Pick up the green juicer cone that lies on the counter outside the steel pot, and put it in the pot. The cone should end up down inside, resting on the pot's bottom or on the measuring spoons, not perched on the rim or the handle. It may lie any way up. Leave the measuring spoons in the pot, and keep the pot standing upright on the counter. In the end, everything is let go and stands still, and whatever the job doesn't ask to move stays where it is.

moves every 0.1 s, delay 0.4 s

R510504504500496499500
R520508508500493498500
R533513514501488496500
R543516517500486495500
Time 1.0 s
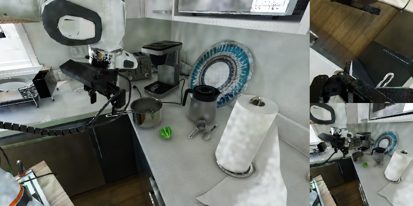C530 R456570366475597506414475544088e370496301

R546515518500485495500
R549515518499484495500
R550514519499483494500
R549513518499484494500
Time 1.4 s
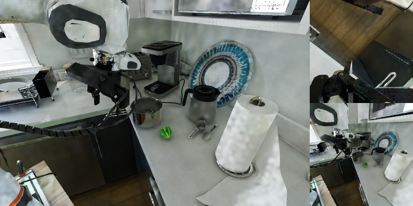C530 R459573368477597506411476538088e373496303

R550513518499483494500
R551513518500483494500
R550512517500484494500
R550513518500484494500
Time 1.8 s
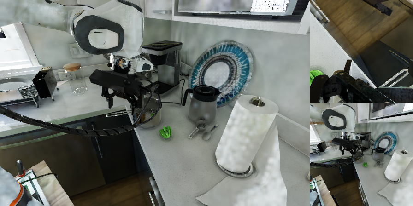C530 R471578373480598504405480524088e381495311

R549514520500484494500
R547514521501484495500
R547516522501484495500
R547518523502484495500
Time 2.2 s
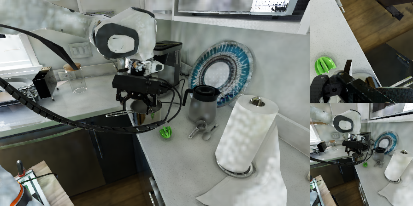C530 R483583377486599501401486509088e389495320

R545518522502484495500
R543521521502485495500
R539522518502486496500
R535520516502488496500
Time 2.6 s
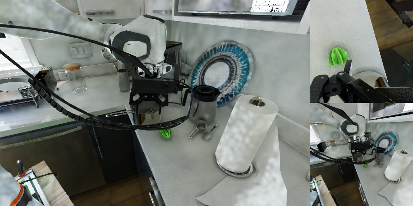C530 R495589382491600499401491494088e396497329

R530517513502489497500
R524511510502492497500
R518509508502494498500
R514508507502496499500
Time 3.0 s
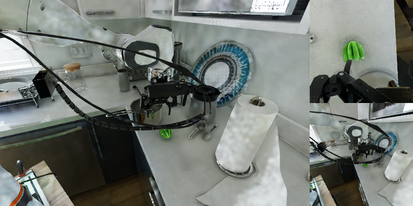C530 R505596387496600498402496479088e403501337

R512508506502497499500
R511508506502497499500
R510508506503497499500
R510508506503498499500
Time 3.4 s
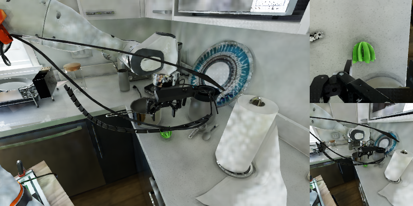C530 R510601388499600498404498472088e406503341

R509508506503498499500
R508506506503498500500
R506503505503498500500
R506500505
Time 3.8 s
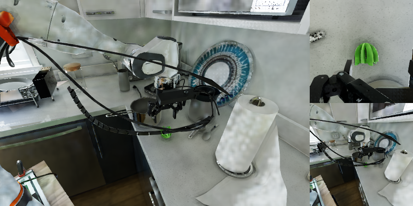C530 R512604389499600497405499470088e407504342

R506498505
R505498505
R505498506
R504498505
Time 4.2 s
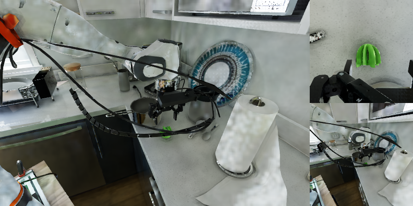C530 R513606389499600498405499469088e408505343

R504499503
R502500502
hold
hold
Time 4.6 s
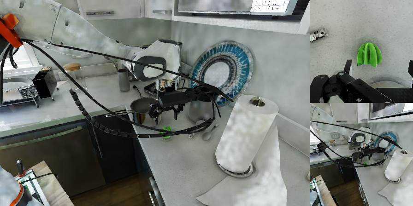C530 R513606390500600499405499468088e409505343

hold
hold
hold
hold
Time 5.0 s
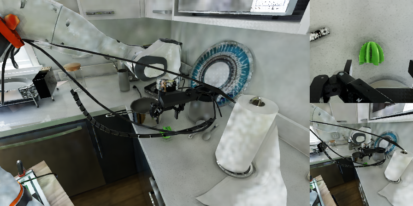C530 R514606390500600500405500468088e409505343

R499508506
R498516513
R498529516499499500500
R498538516499498500500
R498533511
R498531505
R498526501
R497523499
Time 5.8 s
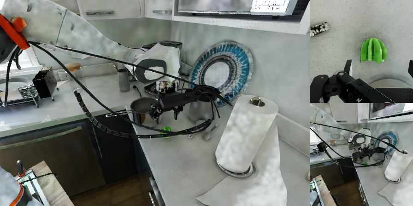C530 R514610394500600500406500467088e410506345

R496521498
R495515498
R495513498
R495510498
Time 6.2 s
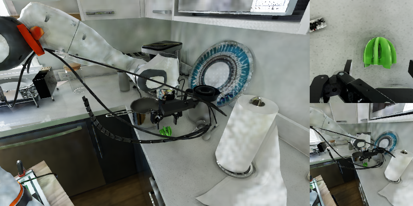C530 R514620396500600499406500466088e413510349

R495510498
R494511498
R494511498
R494510498
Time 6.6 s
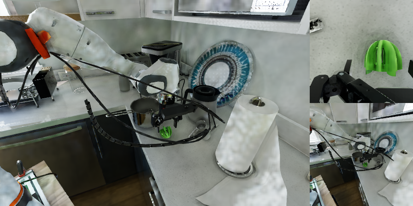C530 R515624396500600499406500466088e415511351

R494509498
R494506497
R494504497
R494502497
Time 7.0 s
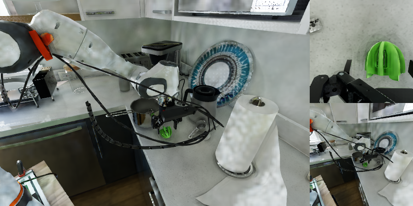C530 R515627396500600499406500466088e415512351

R494502498
R494502498501499500460
R494501498501499500460
R495499498500500500460
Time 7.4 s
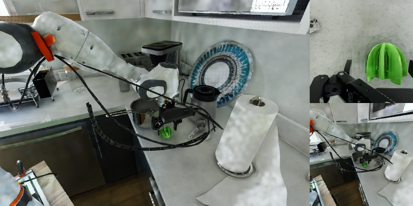C530 R515629396500600499406500466088e416513352

R496497499500500500460
R497496499500500500460
R498496500500500500460
R499497500500500500460
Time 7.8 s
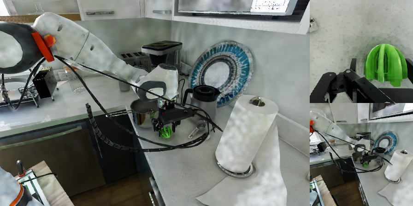C530 R514630396500600499406500466069e416512352

R499499500500500500460
hold
hold
hold
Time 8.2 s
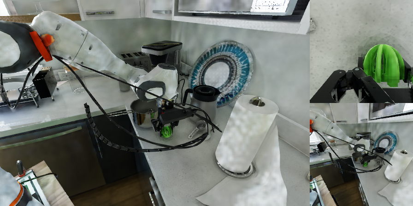C530 R513629396500600500406500466056e415512351

hold
hold
hold
hold
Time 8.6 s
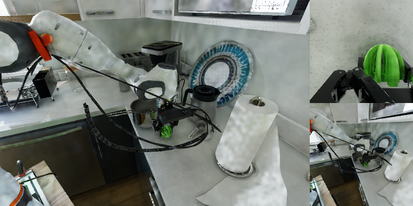C530 R513629396500600500406500466056e415511351

hold
R501490500
R501480500
R500463502
R498448502
R493436508
R488429514
R480433525497501500490
R474440534497501500490
R472457537496502500490
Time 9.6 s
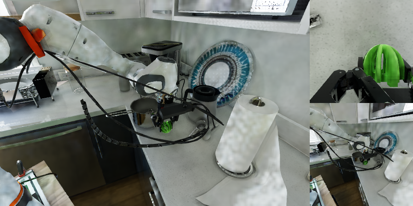C530 R513620397500600502406501465056e412509348

R473471537496502501490
R475481535496502501490
R477489533496502500490
R480493530496502500490
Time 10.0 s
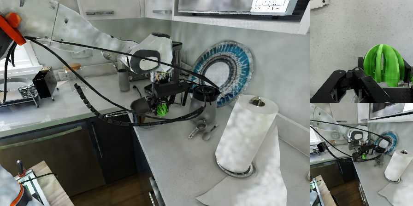C530 R507600406500600503407501464056e407505345

R482495527496502500490
R486496522496502500490
R493497515496502499490
R496498511495502499490
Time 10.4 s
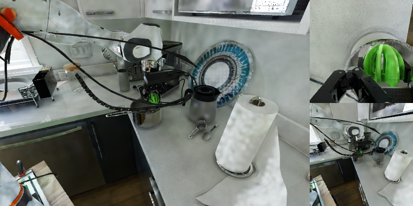C530 R498595418500600503407501464056e403504345

R497498510495502499490
R498499510496502500490
R499499510496502500490
R500500509496502500490
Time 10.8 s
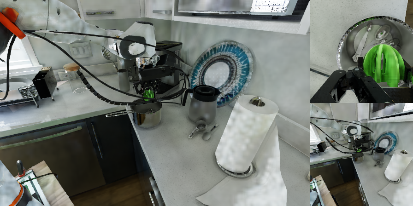C530 R492594425499600504407501464056e402504347

R500500509496502500490
R499501509496502500490
R500501508496502499490
R501501506496502499490
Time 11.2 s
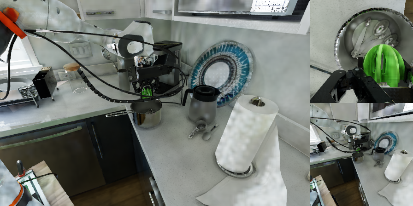C530 R490593428499600503407501464056e402504347

R503500504496502499490
R505500502496502499490
R506500501496502499490
R506500501496502499490
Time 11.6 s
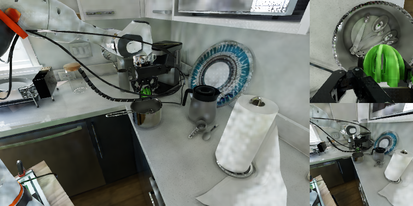C530 R488593430499600503407500464056e402504348

R506500501496502499490
R505501501497501500490
R504501501
R503501501
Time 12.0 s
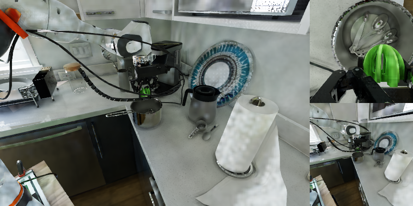C530 R488593430499600503407500464056e401504348

R502500499
hold
R500499498
R499499498
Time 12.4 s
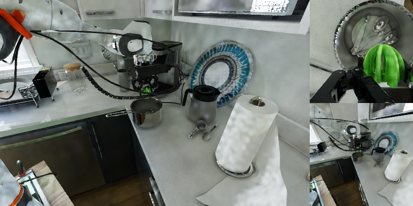C530 R489594431500600500406500465056e402505350

R498499499
R498499500
R498499500
R498499499
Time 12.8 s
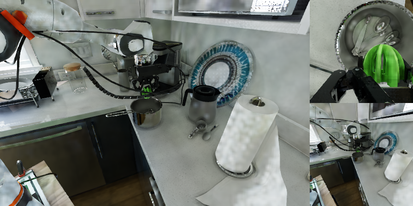C530 R490594431500600500406500466056e403506351

R498499499
hold
R498499499
R498499499
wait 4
R499502499
R499502499
hold
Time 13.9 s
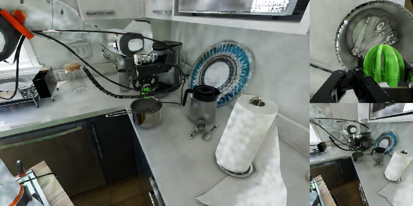C530 R489593431500600500406500466056e403505351

hold
hold
hold
hold
hold
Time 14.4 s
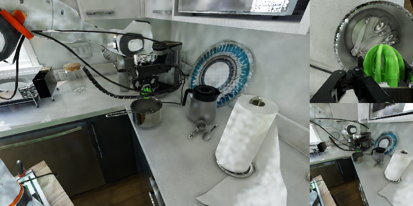C530 R489594431499600499406499466056e403505350

R500511499
R500522497
R500536497
R500545497
R500543498
R501544501
R502542504
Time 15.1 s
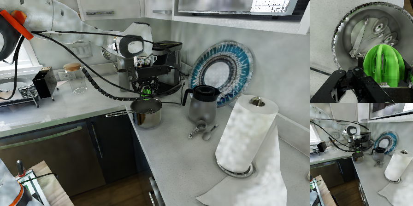C530 R489596430499600499406499465056e403505350

R502539506
R502531507
R502526508
R502522509
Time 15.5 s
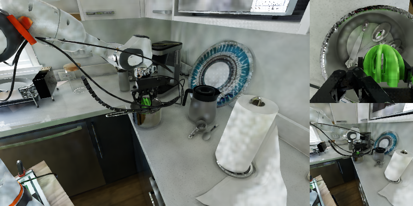C530 R488609427500600498406499465056e403506351

R502520509
R502518509
R502517509
R503513508
